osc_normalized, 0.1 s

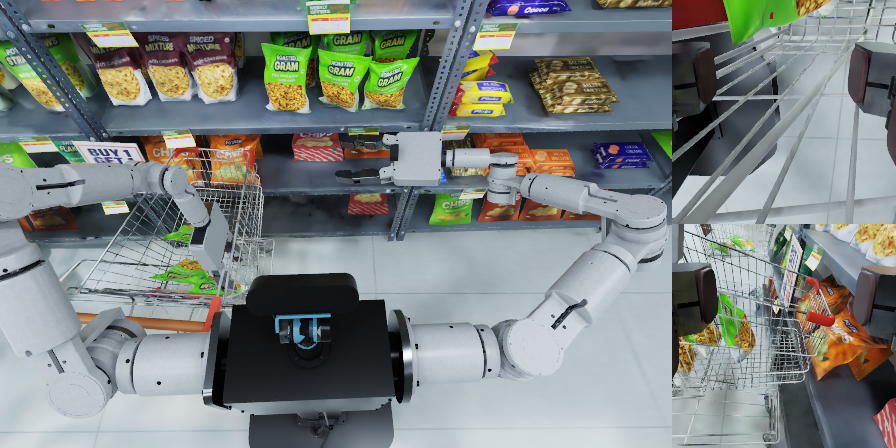R 576 -91 81, 20 96 -20, 98 -18 13, 101. L 336 263 -188, -10 -8 -99, 99 -9 -9, 101. Camera -146 -30 928, 51 -3 -86, -4 -100 1

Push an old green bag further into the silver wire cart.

[0.000, 0.000, 0.000, 0.000, 0.000, 0.000, -0.99, 0.000, -0.013, -0.048, 0.009, 0.003, 0.005, -0.98]
